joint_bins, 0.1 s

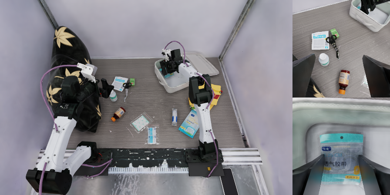R joints 13 143 117 -21 -11 -11, 597 -141 32, 61 34 -72, 48 -88 -1, 64. L joints -5 51 52 -20 23 2, 299 215 292, 84 -47 -29, -46 -88 10, 90. Camera -178 -10 947, 51 2 -86, 0 -100 -2

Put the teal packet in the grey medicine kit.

128 128 128 128 128 128 65 128 128 128 128 128 128 255
